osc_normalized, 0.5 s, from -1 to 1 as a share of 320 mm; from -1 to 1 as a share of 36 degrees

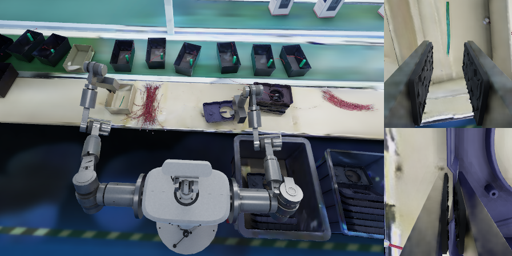R 598 -300 48, 0 0 -100, 98 18 0, 3. L 699 533 179, 25 -4 -97, -17 -99 0, 21. Camera -149 -14 1324, 46 1 -89, 4 -100 1

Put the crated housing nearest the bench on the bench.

[0.003, 0.002, -0.039, 0.000, 0.000, 0.000, 1.00, 0.000, 0.000, 0.000, 0.000, 0.000, 0.000, 0.54]
